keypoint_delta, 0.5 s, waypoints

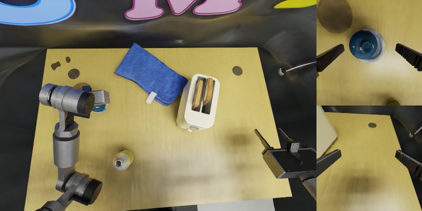R 482 569 36, -2 61 79, 100 -3 5, 92. L -232 632 166, -3 98 21, 99 0 13, 91. Camera 731, 6 97 23, 100 -6 0

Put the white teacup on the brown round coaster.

R500500500 L498549500504500502495499499
